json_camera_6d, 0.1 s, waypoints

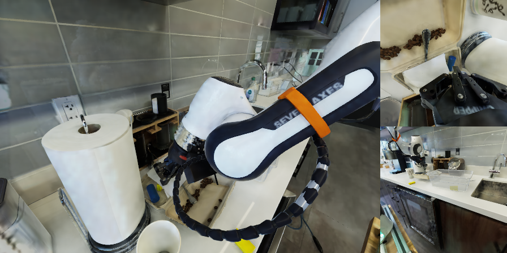R -79 167 472, -46 76 47, -72 0 -70, 4. Camera 635, 2 -88 -47
{"arm": {"position": [-0.079, 0.167, 0.472], "rotation": [0.529, 0.652, -0.544, -0.716, -0.001, -0.698], "gripper": 0.004}}

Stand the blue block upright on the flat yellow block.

{"arm": {"position": [-0.102, 0.176, 0.487], "rotation": [0.544, 0.656, -0.524, -0.699, 0.009, -0.715], "gripper": 0.000}}
